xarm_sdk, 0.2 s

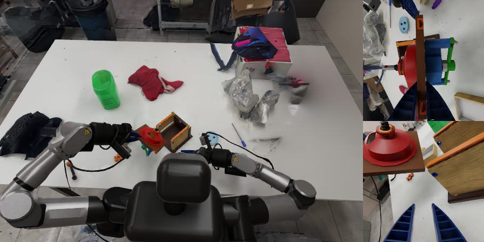R 302 -11 100, 24 93 -27, 68 -36 -64, 26. L 315 193 231, 35 -61 -71, -47 55 -69, 12. Camera -130 -32 1051, 55 3 -83, 5 -100 0
right.set_servo_cartesian([302.2, -10.8, 100.3, -112.9, -46.1, 2.7])
right.set_gripper_position(219)
left.set_servo_cartesian([314.6, 193.2, 230.9, -135.7, -5.3, -144.7])
left.set_gripper_position(100)

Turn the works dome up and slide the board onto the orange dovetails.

right.set_servo_cartesian([302.2, -10.7, 100.3, -113.0, -46.2, 2.8])
right.set_gripper_position(229)
left.set_servo_cartesian([314.4, 194.7, 229.2, -133.3, 0.3, -151.7])
left.set_gripper_position(0)
